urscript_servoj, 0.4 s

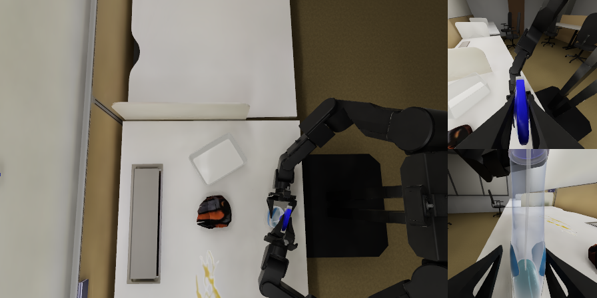R joints -20 22 59 -70 -14 34 -30, 325 40 96, 16 99 1, 99 -16 0, 64. L joints 39 -32 -48 82 55 -78 -27, 332 42 263, -36 -87 -34, -93 38 0, 23. Camera 555 -14 1367, -1 -17 -98, -100 2 1
servoj([-0.3577, 0.3849, 1.0357, -1.2264, -0.2399, 0.5977, -0.5320]) # right
rq_move(91) # right
servoj([0.6865, -0.5513, -0.8397, 1.4265, 0.9666, -1.3626, -0.4740]) # left
rq_move(197) # left

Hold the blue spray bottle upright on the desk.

servoj([-0.3640, 0.3663, 1.0419, -1.1949, -0.2400, 0.5860, -0.5266]) # right
rq_move(208) # right
servoj([0.7072, -0.5709, -0.8855, 1.4426, 0.9408, -1.3368, -0.4247]) # left
rq_move(254) # left
